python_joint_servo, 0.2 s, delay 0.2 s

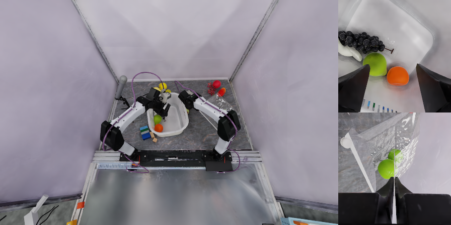R joints 37 101 84 -63 50 -1, 334 -217 178, 55 -55 -63, 31 -56 77, 2. L joints -32 88 74 -44 13 8, 291 86 167, 32 -48 -82, -71 -70 13, 78. Camera -165 11 957, 49 3 -87, 1 -100 -3
right.servo_j([0.644, 1.771, 1.459, -1.101, 0.880, -0.026])
right.gripper.move(0.002)
left.servo_j([-0.550, 1.529, 1.291, -0.760, 0.231, 0.135])
left.gripper.move(0.078)

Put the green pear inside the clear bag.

right.gripper.move(0.000)
left.servo_j([-0.547, 1.825, 1.643, -1.225, 0.079, 0.240])
left.gripper.move(0.077)
